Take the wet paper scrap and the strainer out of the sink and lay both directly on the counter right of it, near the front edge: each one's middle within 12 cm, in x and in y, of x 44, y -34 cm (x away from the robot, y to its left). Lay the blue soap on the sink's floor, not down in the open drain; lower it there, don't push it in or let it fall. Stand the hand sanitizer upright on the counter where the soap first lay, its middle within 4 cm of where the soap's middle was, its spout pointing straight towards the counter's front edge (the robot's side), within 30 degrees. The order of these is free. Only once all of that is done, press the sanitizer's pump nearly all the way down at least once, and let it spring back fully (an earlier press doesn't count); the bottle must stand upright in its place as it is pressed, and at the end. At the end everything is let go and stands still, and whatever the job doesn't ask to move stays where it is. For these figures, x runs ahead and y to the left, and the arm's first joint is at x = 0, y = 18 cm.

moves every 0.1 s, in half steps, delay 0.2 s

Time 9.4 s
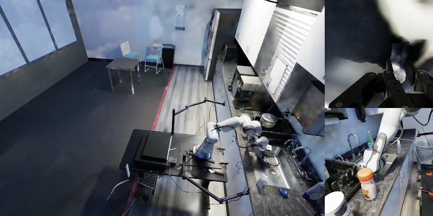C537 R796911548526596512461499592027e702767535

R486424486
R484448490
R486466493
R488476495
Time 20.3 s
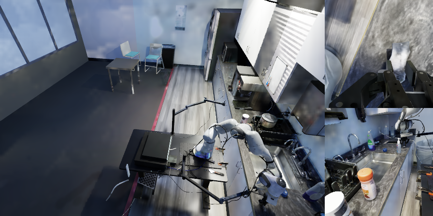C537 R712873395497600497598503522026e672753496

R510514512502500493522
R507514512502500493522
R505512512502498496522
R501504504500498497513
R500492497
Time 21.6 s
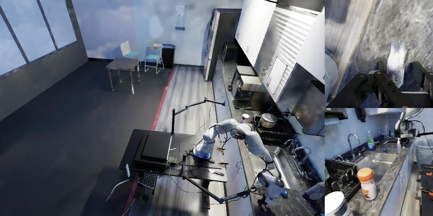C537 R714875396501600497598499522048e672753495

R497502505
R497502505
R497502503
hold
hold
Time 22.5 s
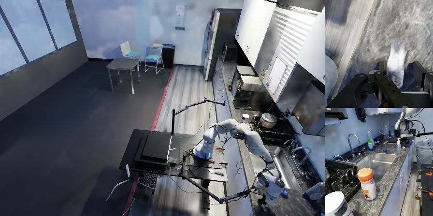C537 R713872397501600499598499521050e671751497

R545402517498522501536
R567434531498520504527
R580472538499520506518
R560498526498516507508
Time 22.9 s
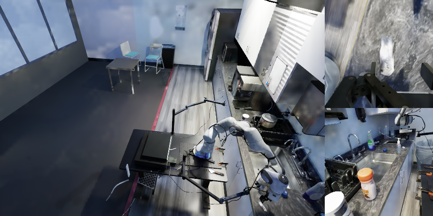C537 R718859399504600500599497513079e670748500

R561508520498514507500
R565510516496516508500
R576512518496516508500
R564512509496514508500
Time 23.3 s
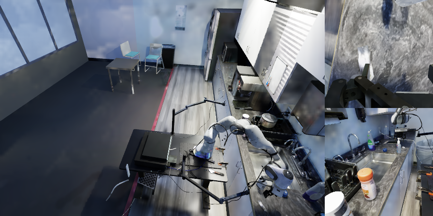C537 R728858406503600501600497507087e672748503

R571512511496514508500
R574514512498516507500
R585512516498516507500
R567512509497512505500
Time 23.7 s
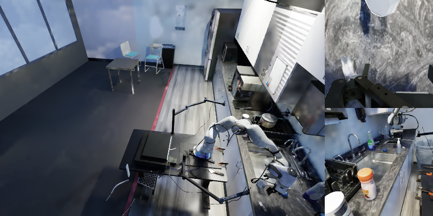C537 R740858411502600501600498500087e676750504

R574514512497514505500
R577514515497516505500
R589514520497518505500
R573514513497514505500
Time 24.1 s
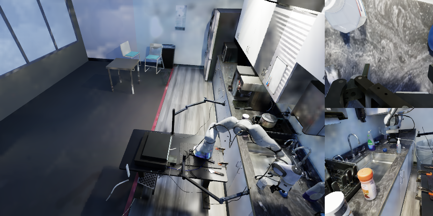C537 R750858415502600501600498495087e680753505

R573516513497514505500
R567516509498512504500
R566514508498512504500
R563514508497512503500
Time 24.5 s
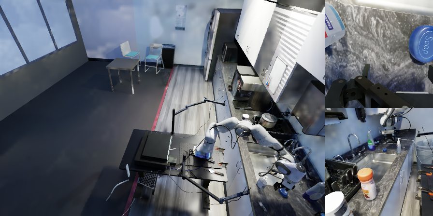C537 R758859419501600501600499490087e684756506

R556514506497512503500
R542514501497510503500
R537514501498508504500
R533514499498508504500
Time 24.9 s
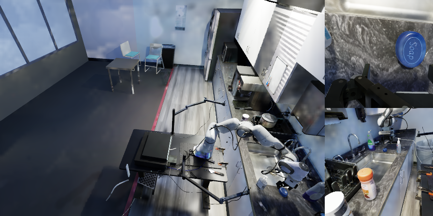C537 R765859421501600501599499487087e686759506

R534512501498508501500
R535514502498508501500
R534514503498508501500
R535514505498508501500
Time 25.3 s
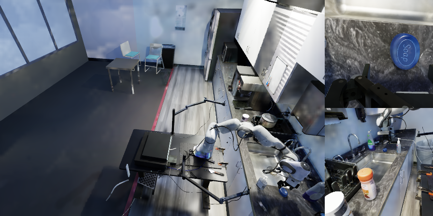C537 R768859422500600501599500485087e688761506

R531514503498506501500
R525512503
R520512499
R517512499
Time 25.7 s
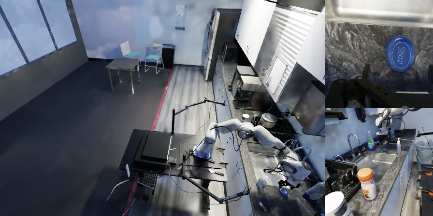C537 R770859423500600501599500484087e689761506

R516512497
R516512497
R514512499
R512510498
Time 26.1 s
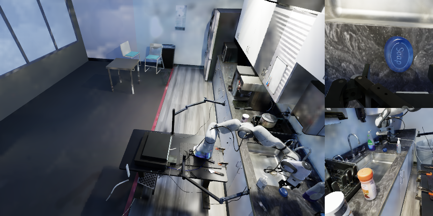C537 R771859423500600501599500483087e689762506

R507506499
hold
hold
R497496500
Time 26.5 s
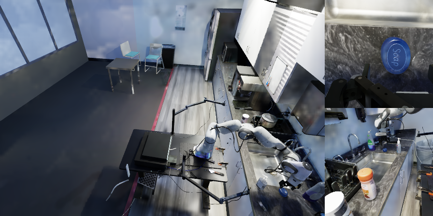C537 R772861422500600500598500482087e690764505

R496496501
R496498501
R496498501
R496498501
R496498501
R496498501
R496498501
R497498503
R497498503
R497498503
R497498503
R497498503
R497498503
R497498503
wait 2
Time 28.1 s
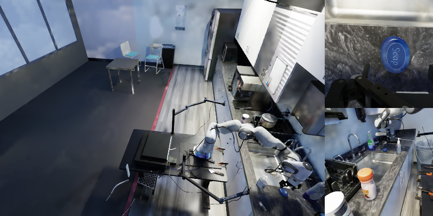C537 R772861422500600500598500482087e690764505

hold
hold
hold
hold
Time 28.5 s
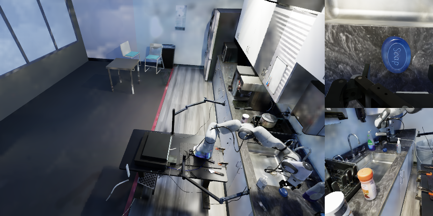C537 R772860422500600500598500482087e690764505

R506520501500492500500
R508540501500486500500
R513560500500478500500
R516578494497474500500
R517578489496480498500
R514572483496488498500
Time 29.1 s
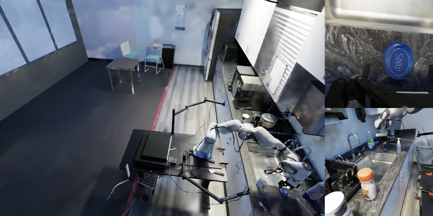C537 R772865425499600502600501491087e691765505

R512560483496494498500
R512552483
R513536481
R514526483
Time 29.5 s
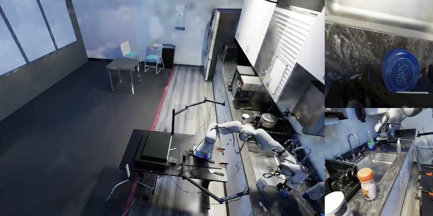C537 R772874425498600502600502496087e692768504

R514516483
R514512483
R514512483497500497460
R513512484497500497460
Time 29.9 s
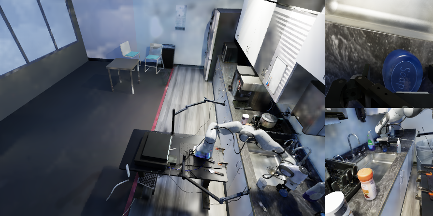C537 R772876425498600502600502496086e693770504

R513512484497500497460
R511510488497500497460
R509506492497500500460
R505504496500500500460
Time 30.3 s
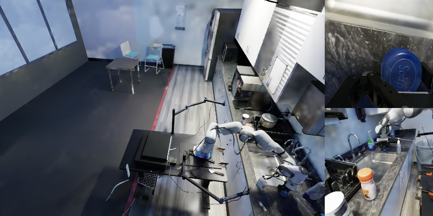C537 R773877423500600501600500496056e693770503

R503504500500500500460
R500504500500500500460
R498504501
R497504503
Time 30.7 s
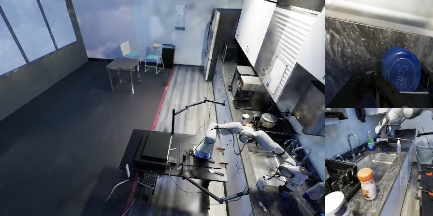C537 R774877422500600500600500496056e693771503

R497504503
R497504503
R497488503
R497474503
R498450501
R498428501
R497418503
R491414505
R487430506
R484448506
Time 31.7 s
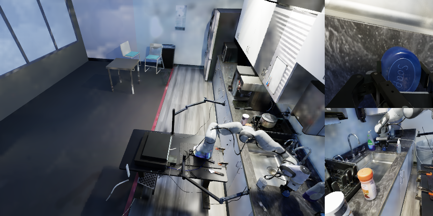C537 R776870422502600500600498497056e692770503

R482462507
R481470505
R484474506
R487480503
